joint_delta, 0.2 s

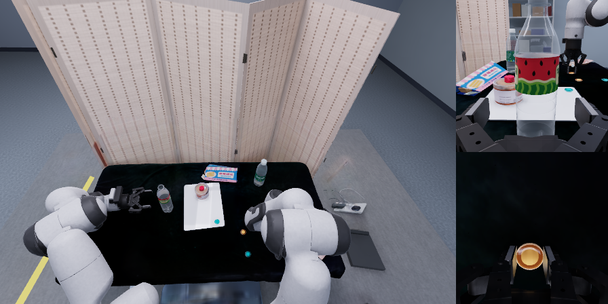R joints 0 21 -2 -142 2 163 33, 471 -268 21, 0 0 -100, -99 -14 0, 26. L joints 42 51 -5 -97 -64 80 105, 545 362 122, 20 -98 -3, -98 -20 0, 85. Camera -60 -49 1156, 69 1 -72, 5 -100 4

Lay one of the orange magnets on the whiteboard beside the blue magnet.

R508472497496497476509486 L500500500500500500500501
